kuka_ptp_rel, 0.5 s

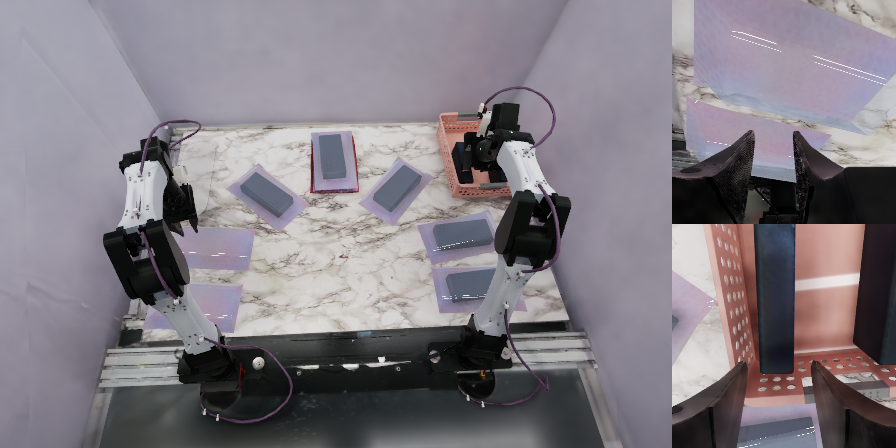R joints -11 119 103 -39 -3 -6, 503 -391 116, 57 -4 -82, -7 -100 0, 51. L joints 16 108 94 -71 1 0, 326 399 119, 8 1 -100, 26 -96 1, 30. Camera -148 45 959, 49 -3 -87, -4 -100 1

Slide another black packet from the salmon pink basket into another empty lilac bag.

R: PTP_REL {A1 0.08, A2 3.20, A3 -0.38, A4 3.68, A5 -0.18, A6 -0.26}
R: GRIP(51.5)
L: GRIP(29.7)
